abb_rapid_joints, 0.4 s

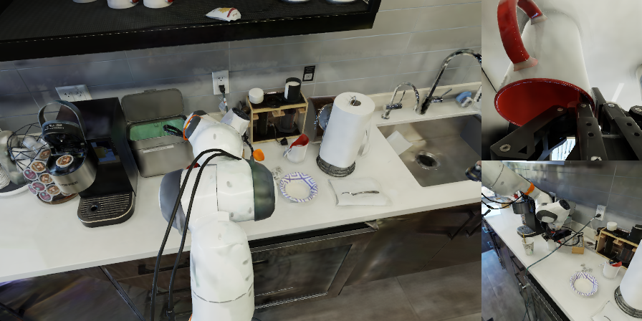R joints -2 26 -2 -104 37 121 -120, 630 65 101, -2 50 -86, -100 -5 0, 9. Camera -137 -14 1008, 68 -8 -73, -13 -99 -1
MoveAbsJ [-2.2,25.8,-2.0,-104.2,36.5,120.8,-120.0], vmax, fine, tool0;
g_MoveTo 8.7;

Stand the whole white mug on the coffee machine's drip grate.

MoveAbsJ [-1.9,20.8,-3.0,-102.4,34.5,114.9,-116.1], vmax, fine, tool0;
g_MoveTo 0.1;
